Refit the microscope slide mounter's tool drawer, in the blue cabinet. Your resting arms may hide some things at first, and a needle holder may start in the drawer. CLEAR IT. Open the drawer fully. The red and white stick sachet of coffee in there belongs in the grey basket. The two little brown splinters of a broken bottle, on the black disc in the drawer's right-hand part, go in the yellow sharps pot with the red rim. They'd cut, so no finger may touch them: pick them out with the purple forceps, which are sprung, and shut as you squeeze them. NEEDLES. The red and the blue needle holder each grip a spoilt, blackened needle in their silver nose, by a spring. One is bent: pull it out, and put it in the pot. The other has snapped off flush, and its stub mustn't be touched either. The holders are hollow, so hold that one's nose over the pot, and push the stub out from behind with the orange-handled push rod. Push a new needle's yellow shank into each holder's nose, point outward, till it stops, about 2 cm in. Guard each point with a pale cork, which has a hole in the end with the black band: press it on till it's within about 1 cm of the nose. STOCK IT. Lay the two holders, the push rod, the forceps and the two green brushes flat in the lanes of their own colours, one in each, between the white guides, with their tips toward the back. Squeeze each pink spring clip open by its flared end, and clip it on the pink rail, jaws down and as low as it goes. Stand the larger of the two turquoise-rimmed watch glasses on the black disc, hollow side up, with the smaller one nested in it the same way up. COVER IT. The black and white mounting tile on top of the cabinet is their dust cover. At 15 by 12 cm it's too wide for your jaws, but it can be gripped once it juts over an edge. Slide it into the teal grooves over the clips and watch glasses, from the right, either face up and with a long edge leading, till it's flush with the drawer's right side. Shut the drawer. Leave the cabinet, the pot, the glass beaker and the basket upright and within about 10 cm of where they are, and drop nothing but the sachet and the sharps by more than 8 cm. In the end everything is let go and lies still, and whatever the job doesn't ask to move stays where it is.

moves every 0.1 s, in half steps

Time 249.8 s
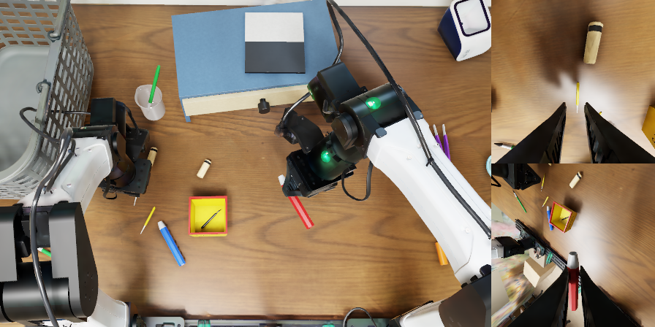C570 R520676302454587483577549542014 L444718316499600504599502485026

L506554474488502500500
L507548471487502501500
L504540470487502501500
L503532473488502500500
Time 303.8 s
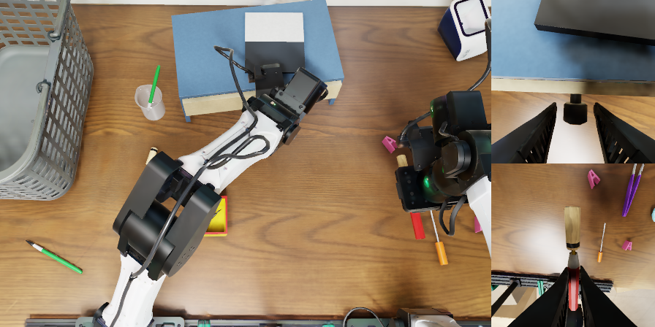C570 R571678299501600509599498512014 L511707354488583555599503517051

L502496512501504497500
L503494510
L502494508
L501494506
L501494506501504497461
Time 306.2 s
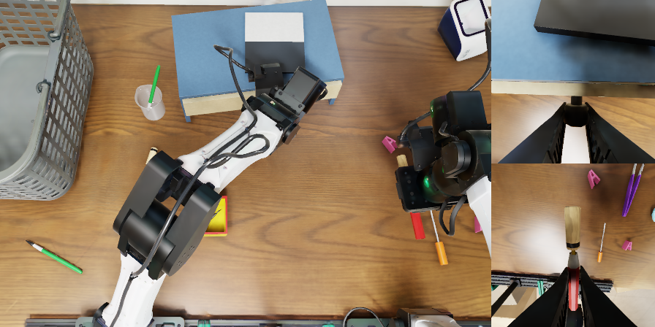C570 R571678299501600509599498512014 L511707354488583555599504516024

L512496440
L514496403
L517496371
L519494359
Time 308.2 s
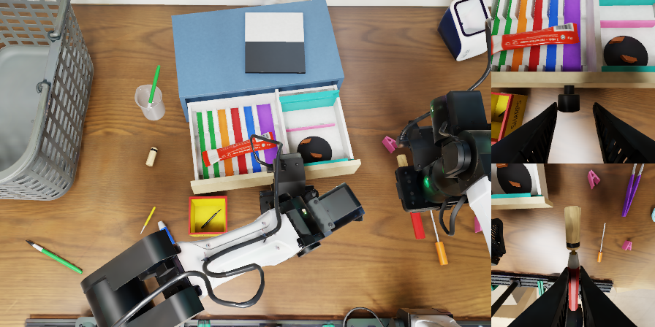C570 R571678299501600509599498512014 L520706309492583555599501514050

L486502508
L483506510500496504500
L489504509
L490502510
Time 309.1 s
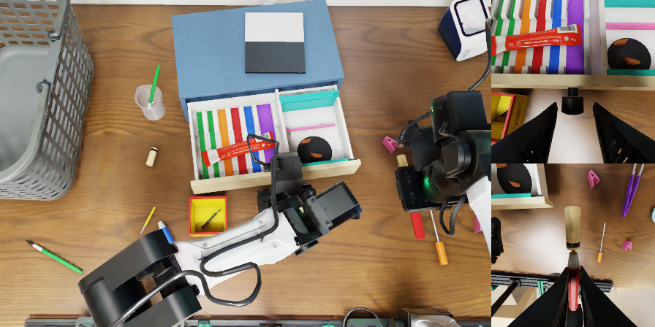C570 R571678299501600509599498512014 L518706309491583555599501515050

hold
hold
hold
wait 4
L502472495
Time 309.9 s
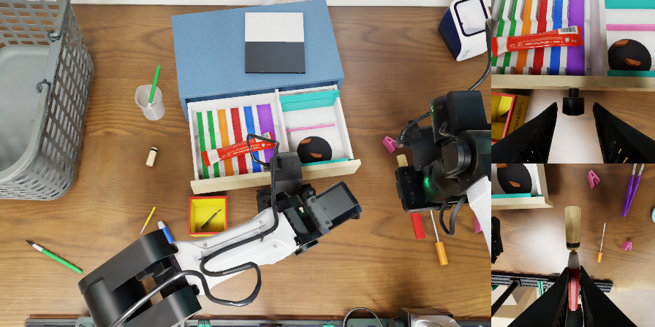C570 R571678299501600509599498512014 L518706309490583555599502515050

L503438489
L511394508498500497500
L527356531501500486500
L515352563495500480500
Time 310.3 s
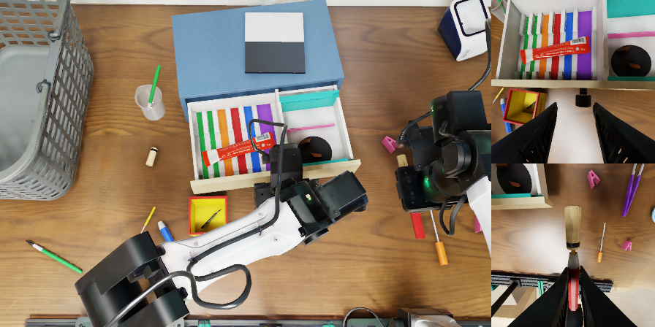C570 R571678299501600509599498512014 L515694310483585550598510516050

L501368587487500477500
L493422589482504480500
L498470582479510482500
L509506541481514490500
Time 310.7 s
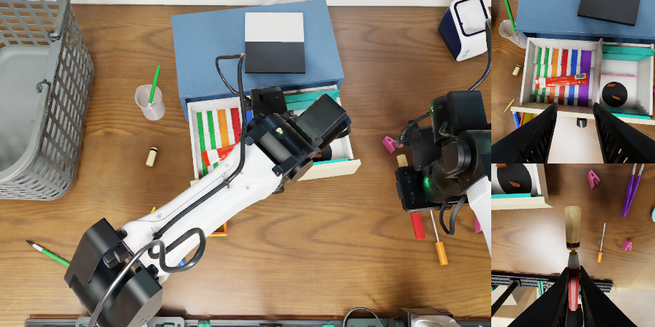C570 R571678299501600509599498512014 L510682326487589544598504521050

L519512513484514493500
L525496500493512492500
L527486499497510490500
L525486500500508491500
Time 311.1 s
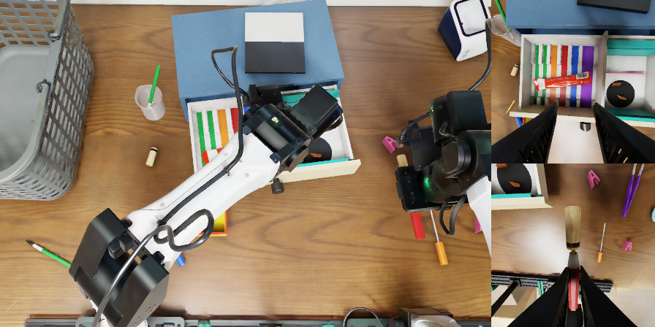C570 R571678299501600509599498512014 L509685326488591540598505517050

L523486501500506491500
L519488501501504493500
L513492502
L507496501
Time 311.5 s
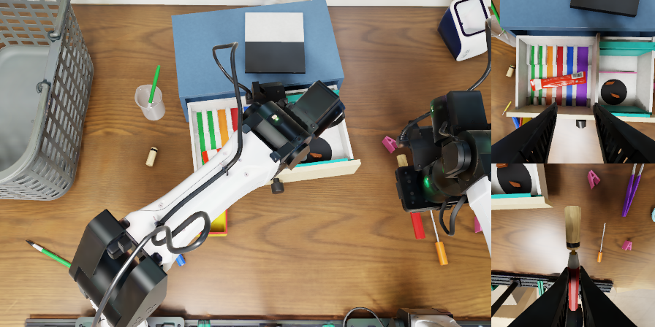C570 R571678299501600509599498512014 L511683326492591540599502516050

L504498500
hold
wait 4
L493506504494516506500
L488512507488534511500
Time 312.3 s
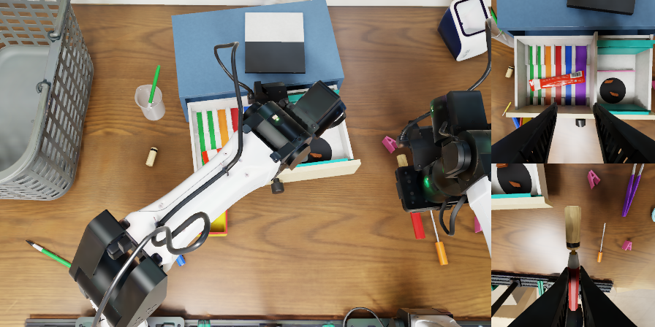C570 R571678299501600509599498512014 L512683326493592539599503511050

L476522511479562519500
L465530515472582523500
L459534514467598523500
L462532510467610519500
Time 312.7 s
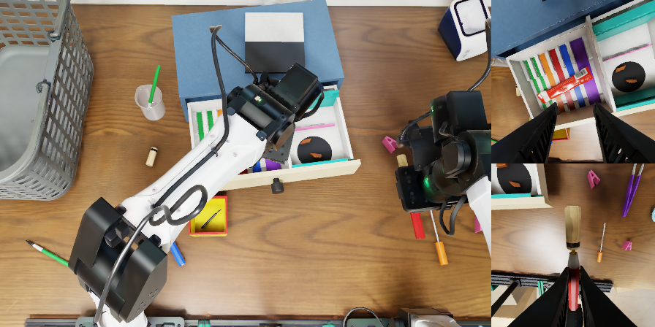C570 R571678299501600509599498512014 L507687329496596529596512474050

L465528508469618510500
L467524507472622504500
L471522505477620497500
L474520503482616492500
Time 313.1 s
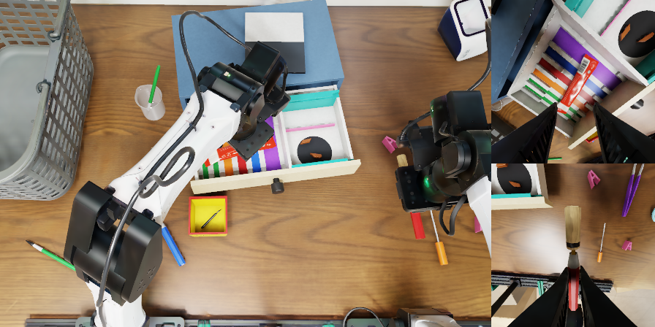C570 R571678299501600509599498512014 L500691331504599516567509426050

L484514500487598489500
L488510500490582487500
L498504497494554490500
L500502496495532491500
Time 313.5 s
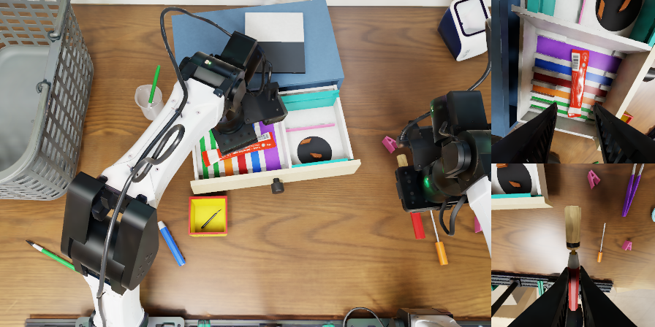C570 R571678299501600509599498512014 L498692332513599509536504407050

L501500493494516494500
L499502494495506496500
L498502497
L495504496
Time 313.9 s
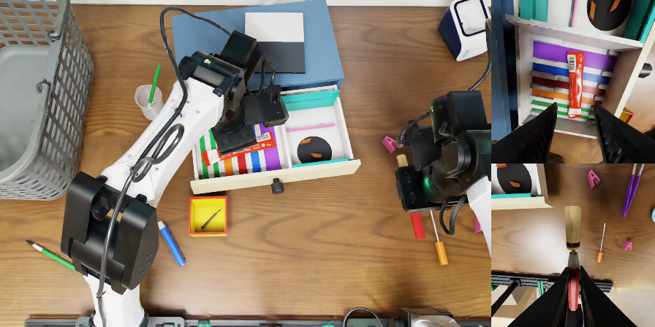C570 R571678299501600509599498512014 L498692332514599508531503405050

L496504497
L498504497
L498504497
L498502497
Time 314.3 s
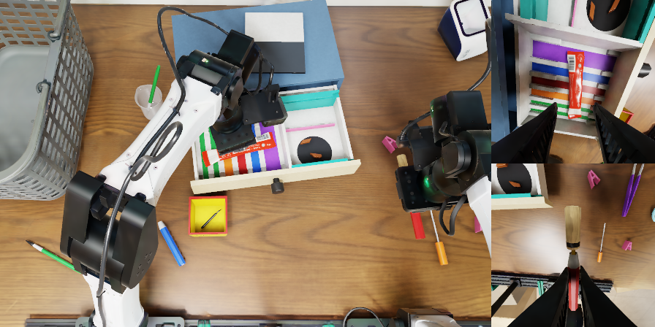C570 R571678299501600509599498512014 L498692331515599507531501405050

L498502497
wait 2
L499530498
L499556498
L499570494
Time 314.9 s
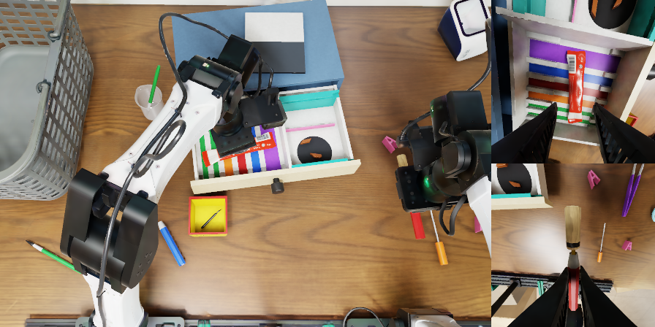C570 R571678299501600509599498512014 L498697332516599507531502405050

L497568490
L498552492
L499540494
L503532496
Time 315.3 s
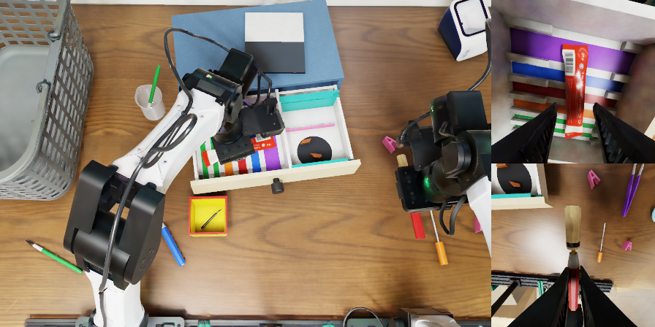C570 R571678299501600509599498512014 L497704331515599506531501405050

L503532496
L502526495
L501520493
L502512495
